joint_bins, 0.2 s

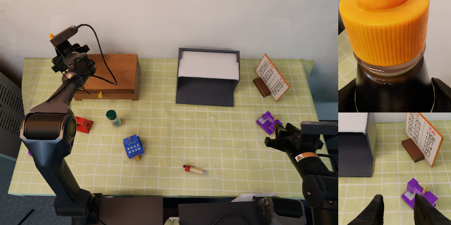R joints -9 31 -28 5 34 -5, 217 -301 243, 82 -2 -57, -4 -100 -1, 26. L joints -3 114 -82 69 38 -94, 517 420 182, 59 59 -56, 70 -71 -1, 55. Camera -13 19 861, 40 2 -91, 2 -100 -1

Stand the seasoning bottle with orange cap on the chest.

128 128 128 128 128 128 65 118 134 120 126 147 122 39
